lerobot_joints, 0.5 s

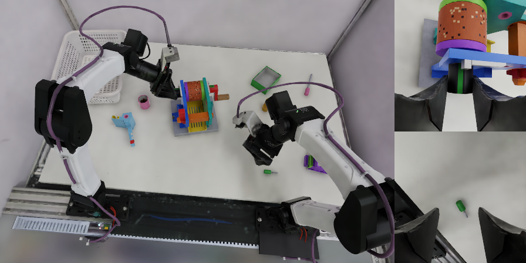R joints 19 73 52 -58 -16 -41, 193 -213 92, 8 31 -95, 88 -47 -8, 56. L joints -13 110 89 -47 54 41, 375 91 153, 6 -85 -53, -92 -25 29, 32. Camera -122 -14 829, 46 2 -89, 7 -100 1
{"right_j1.pos": 19.3, "right_j2.pos": 73.5, "right_j3.pos": 51.9, "right_j4.pos": -58.1, "right_j5.pos": -15.7, "right_j6.pos": -40.6, "right_grip.pos": 66, "left_j1.pos": -13.3, "left_j2.pos": 110.0, "left_j3.pos": 89.3, "left_j4.pos": -46.8, "left_j5.pos": 53.6, "left_j6.pos": 41.1, "left_grip.pos": 38}

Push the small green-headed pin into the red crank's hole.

{"right_j1.pos": 27.1, "right_j2.pos": 73.0, "right_j3.pos": 51.1, "right_j4.pos": -66.4, "right_j5.pos": -3.5, "right_j6.pos": -56.6, "right_grip.pos": 65, "left_j1.pos": -13.2, "left_j2.pos": 109.5, "left_j3.pos": 88.5, "left_j4.pos": -45.4, "left_j5.pos": 54.9, "left_j6.pos": 41.2, "left_grip.pos": 0}
